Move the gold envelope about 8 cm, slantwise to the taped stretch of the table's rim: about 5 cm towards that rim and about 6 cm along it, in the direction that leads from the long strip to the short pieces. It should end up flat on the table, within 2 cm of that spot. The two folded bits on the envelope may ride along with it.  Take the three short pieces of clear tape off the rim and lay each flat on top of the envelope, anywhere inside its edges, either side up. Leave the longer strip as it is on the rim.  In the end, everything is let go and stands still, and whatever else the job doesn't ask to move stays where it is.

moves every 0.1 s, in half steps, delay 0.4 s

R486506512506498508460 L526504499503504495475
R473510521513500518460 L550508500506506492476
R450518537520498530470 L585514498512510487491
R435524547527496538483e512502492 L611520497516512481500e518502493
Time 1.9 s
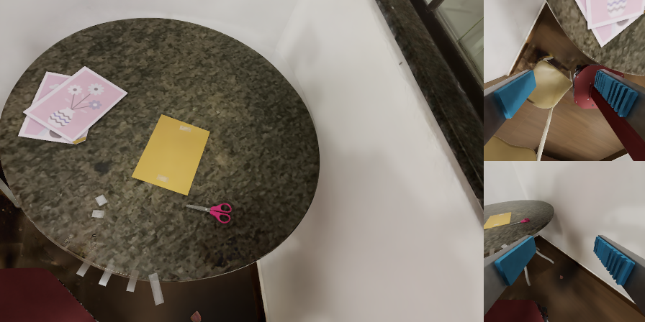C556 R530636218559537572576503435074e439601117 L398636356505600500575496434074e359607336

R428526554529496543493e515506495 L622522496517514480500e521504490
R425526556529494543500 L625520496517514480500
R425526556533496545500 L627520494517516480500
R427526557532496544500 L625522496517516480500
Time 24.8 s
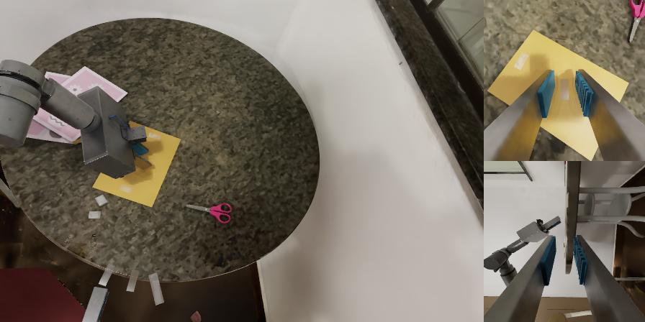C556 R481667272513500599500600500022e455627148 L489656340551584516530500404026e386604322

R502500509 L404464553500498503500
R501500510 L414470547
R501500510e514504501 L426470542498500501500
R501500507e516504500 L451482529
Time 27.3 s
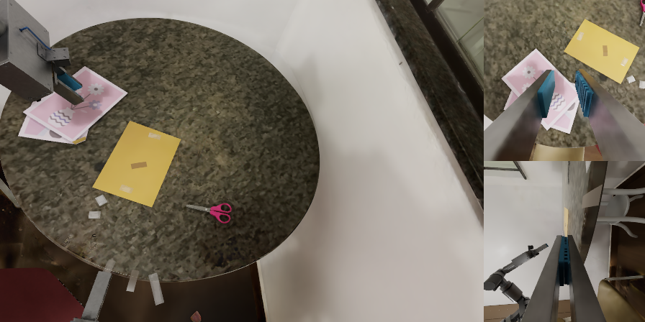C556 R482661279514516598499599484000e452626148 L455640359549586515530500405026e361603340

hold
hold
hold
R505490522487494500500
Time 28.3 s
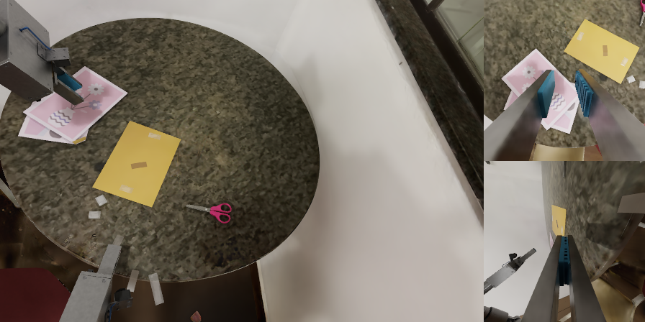C556 R485656292507543590497590457000e461628164 L455640359549586515530500405026e361603340

R531502595482500497500
R519508568489500499500
R511510546
R506522526e535482520
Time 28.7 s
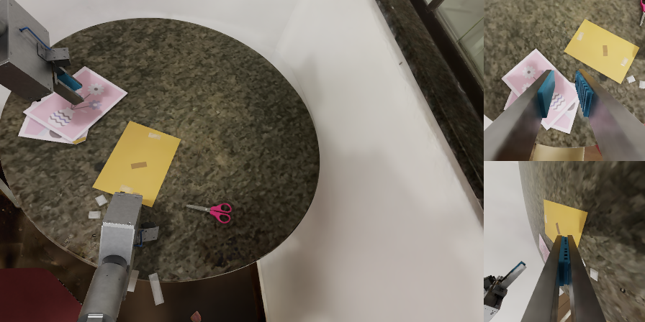C556 R492654316503561579498579439001e478626193 L455640359549586515530500405026e361603340

R504528517e539486509
R504518507
hold
hold
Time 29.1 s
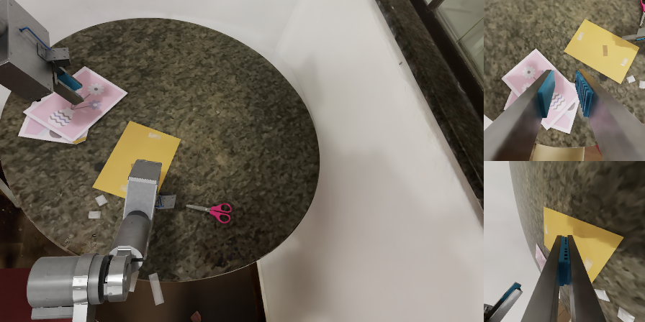C556 R493658327503566575497575434001e486619205 L455640359549586515530500405026e361603340

hold
hold
R499498480498500501522
R499496462498500501522
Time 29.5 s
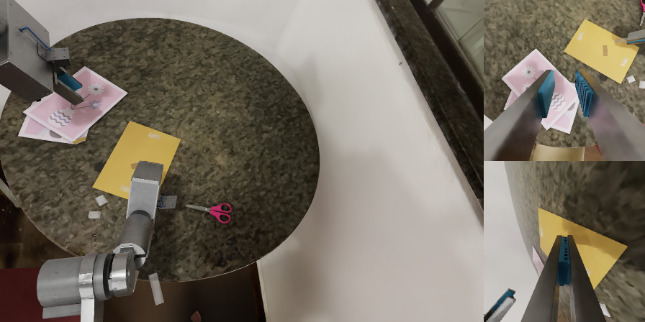C556 R495661327504566575498575434001e489619205 L455640359549586515530500405026e361603340

R500498450502500499509
R501496446504500499500e520526441
R505488420516502500500e512540397
R508480396527504498500
R507484379530506498500
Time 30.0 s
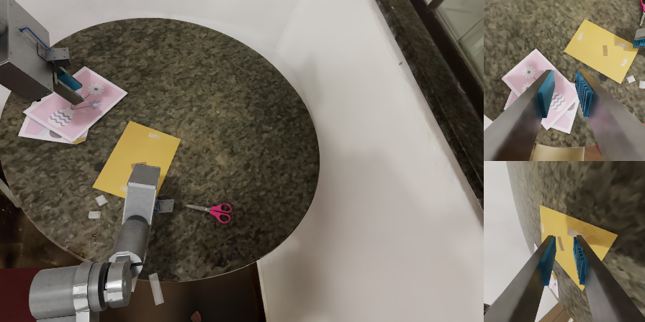C556 R494658322503564576498576436022e490622198 L455640359549586515530500405026e361603340

R504486375530506498500
R501496381533506496500
R495504380536506496500
R489516386537506497500
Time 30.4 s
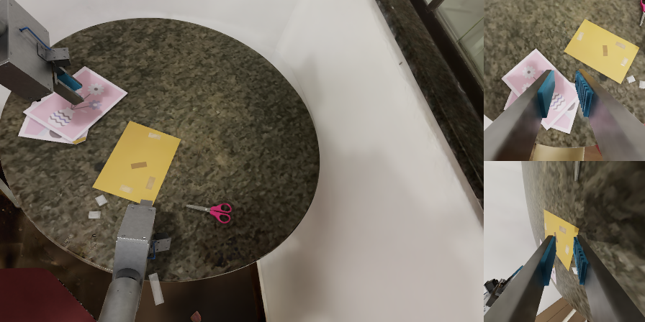C556 R495654302505551586498586449022e487629173 L455640359549586515530500405026e361603340

R485524387540506497500
R486538422534506497500
R493550458529504497500
R499550490520502499500
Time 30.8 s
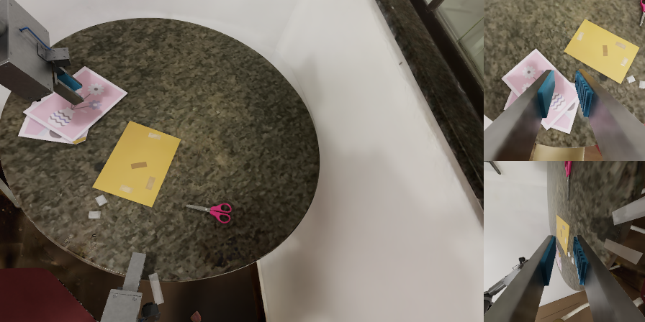C556 R495654277511525596498597475022e472629145 L455640359549586515530500405026e361603340

R502542509513502500500
R501524507
R500502503
hold
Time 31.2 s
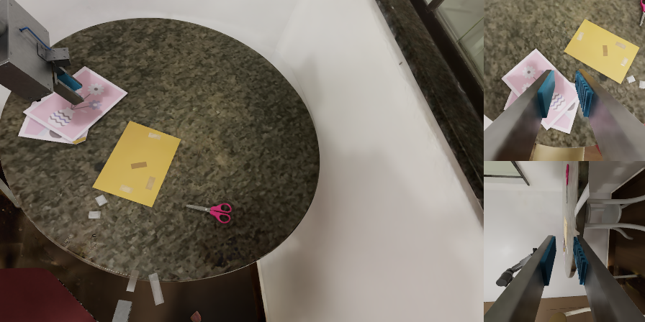C556 R492664266513504599500600496022e459625140 L455640359549586515530500405026e361603340

hold
hold
hold
R503508519
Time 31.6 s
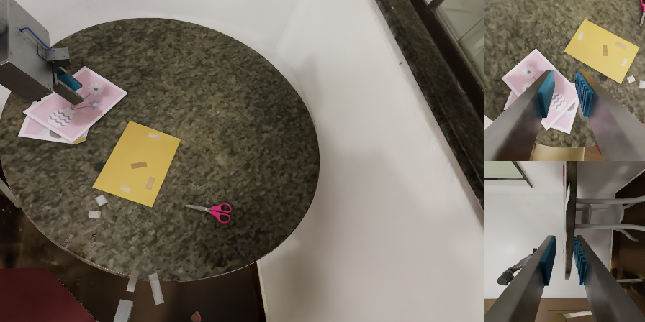C556 R492667267513501599500600499022e460627145 L455640359549586515530500405026e361603340

R504514536
R506506537
R505500530
R501500517
R501500504
hold
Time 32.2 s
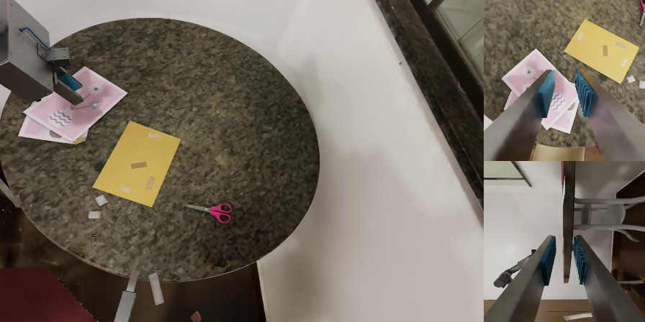C556 R493668272514500599500600500022e461629148 L455640359549586515530500405026e361603340

hold
R498500501502498499478
R500500500502498499478
hold
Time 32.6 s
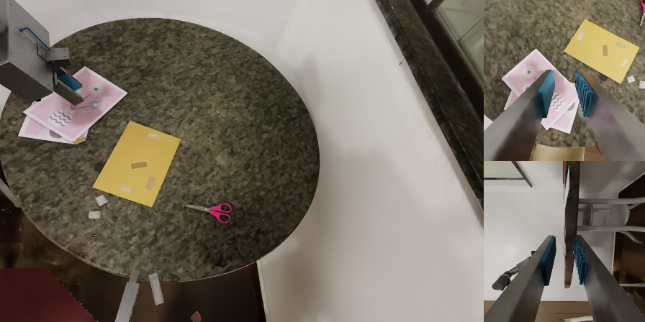C556 R494667274514500599500600500022e462629151 L455640359549586515530500405026e361603340

hold
hold
hold
hold
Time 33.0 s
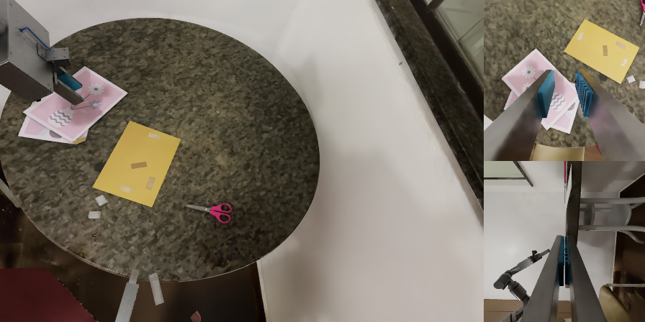C556 R494667275513499599501600501001e462629151 L455640359549586515530500405026e361603340

hold
R500478503488500502500
R498452504479500503500
R501454526469500503500
R505466549460500505500
R505484530476500502500
R502496506
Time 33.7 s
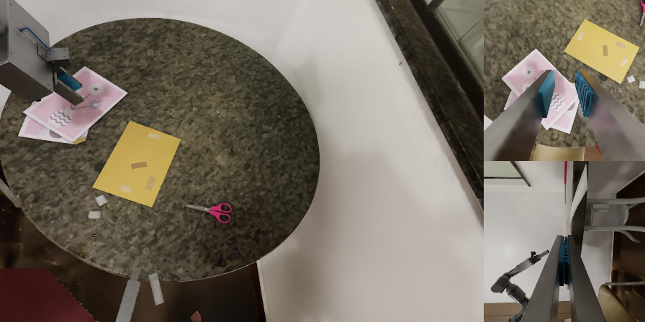C556 R494662276514507599500600493001e462629149 L455640359549586515530500405026e361603340

hold
hold
hold
hold
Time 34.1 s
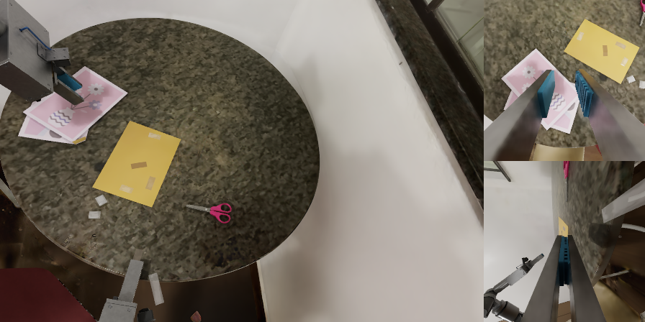C556 R494657282513524596497597476001e466629147 L455640359549586515530500405026e361603340

R501488526486494502500
R500476550470488502500
R503470587464486501500
R505476611462486501500
R507482625472492501500
R507494628482498500500
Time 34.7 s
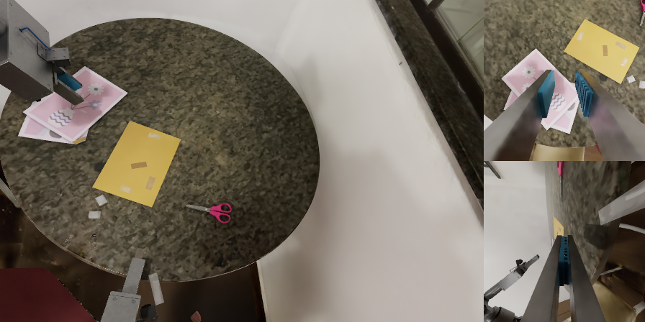C556 R495655287509536593497593465001e476629156 L455640359549586515530500405026e361603340

R504500631487498500500
R504498631487498500500
R503500624487500500500
R501498618487500500500
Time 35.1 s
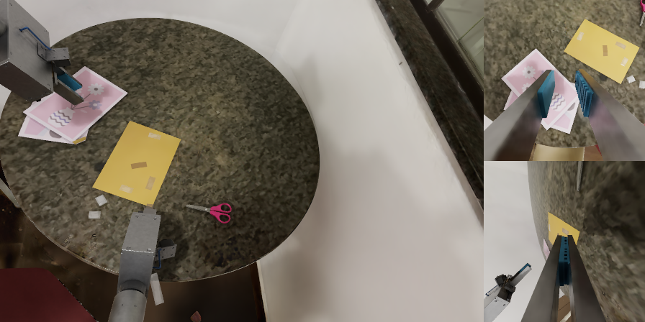C556 R497654311504556583499583444001e496625185 L455640359549586515530500405026e361603340

R499504585492500499500
R500506555497500500500
R497518534
R494526521
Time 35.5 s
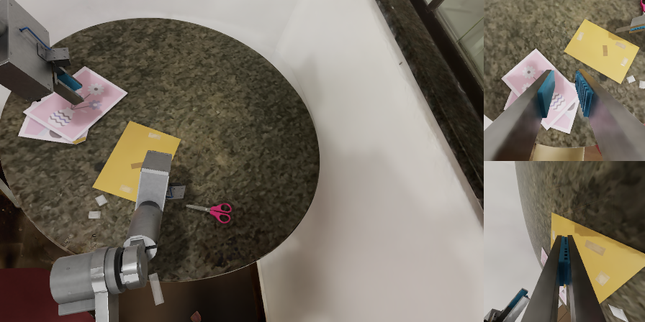C556 R498656337503565576498576435000e495612211 L455640359549586515530500405026e361603340

R498516510e499480514
R503502503
hold
hold
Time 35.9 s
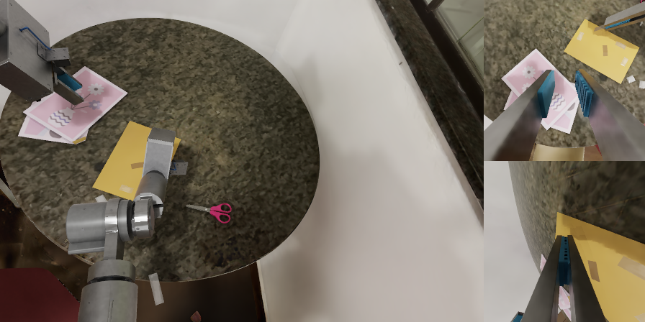C556 R498660345503566575498575434001e491601223 L455640359549586515530500405026e361603340

hold
R500498482500500500522
R500496463500500500522
R504498449500500500509
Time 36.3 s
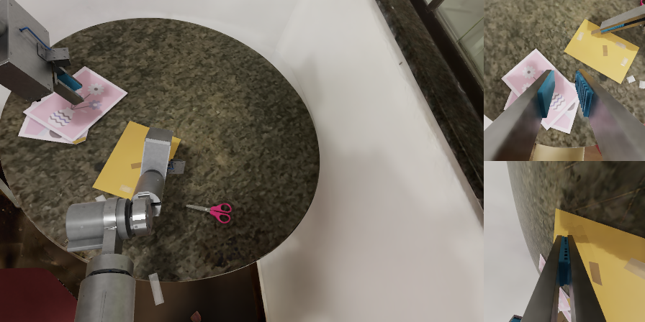C556 R497660346503566575498575434001e491600224 L455640359549586515530500405026e361603340

R506496445
R499480428
R500472408e552540422
R502470398e546538419
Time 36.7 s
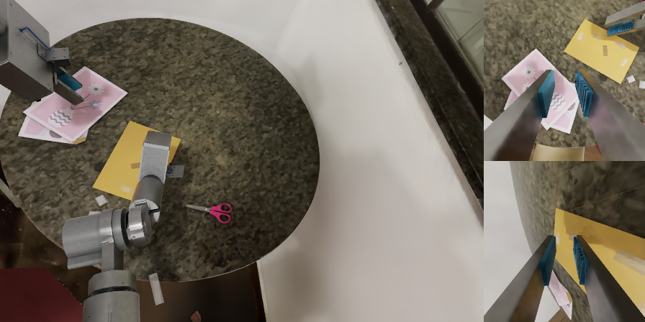C556 R497658340502565576499576435022e497606217 L455640359549586515530500405026e361603340

R501470394
R501468394
R501468394
R501470402
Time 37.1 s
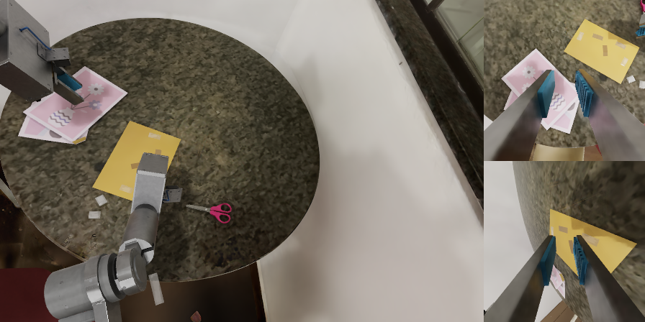C556 R496652322502565576499576435022e506614202 L455640359549586515530500405026e361603340

R500474411e498520439
R501482439e492514460
R498492467
R501498486
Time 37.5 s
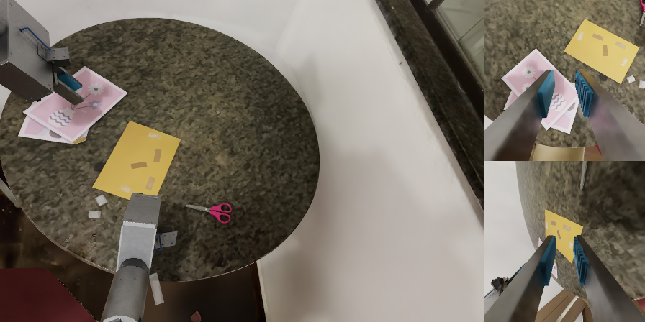C556 R495645301502565576499576435022e510620187 L455640359549586515530500405026e361603340

hold
hold
hold
hold
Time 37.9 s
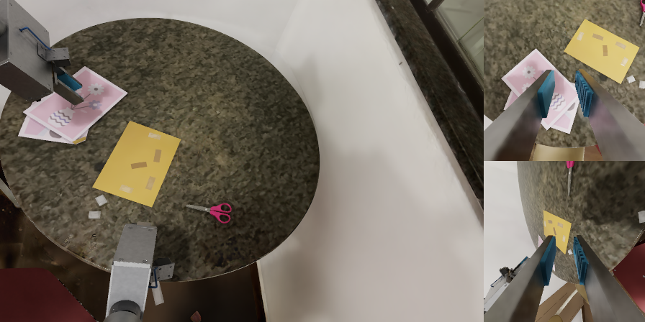C556 R495642292502565576498576435022e510623180 L455640359549586515530500405026e361603340

hold
hold
hold
hold
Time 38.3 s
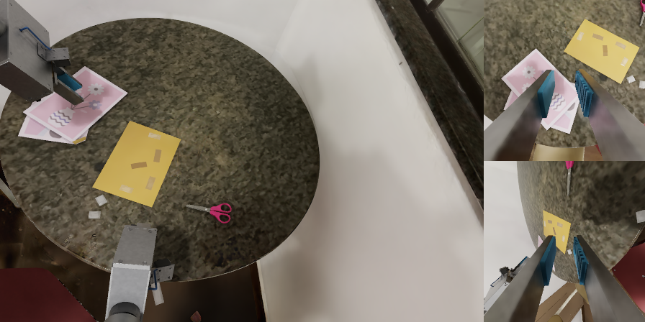C556 R495642292502565576498576435022e510623179 L455640359549586515530500405026e361603340

hold
hold
hold
hold
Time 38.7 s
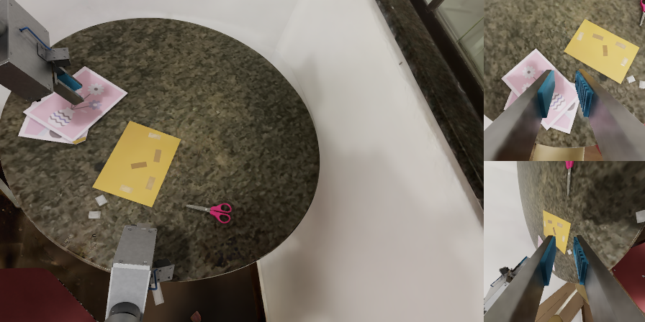C556 R495642292502565576498576435022e510623179 L455640359549586515530500405026e361603340

hold
hold
hold
hold
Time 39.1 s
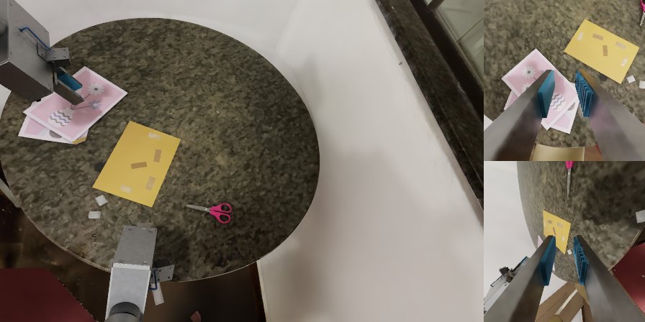C556 R495642292502565576498576435022e510623179 L455640359549586515530500405026e361603340

done
